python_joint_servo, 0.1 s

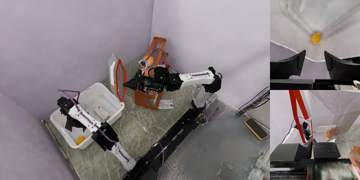R joints 57 92 93 -3 27 31, 323 90 418, 86 51 -3, 43 -75 -51, 2. L joints 9 128 128 -84 -5 51, 416 421 153, 9 9 -99, -66 -74 -13, 71. Camera -76 389 1049, 43 -39 -81, -68 -74 0
right.servo_j([1.002, 1.609, 1.628, -0.050, 0.465, 0.545])
right.gripper.move(0.002)
left.servo_j([0.157, 2.239, 2.238, -1.474, -0.087, 0.898])
left.gripper.move(0.071)

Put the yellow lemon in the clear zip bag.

right.gripper.move(0.000)
left.servo_j([0.165, 2.261, 2.105, -1.435, -0.168, 1.061])
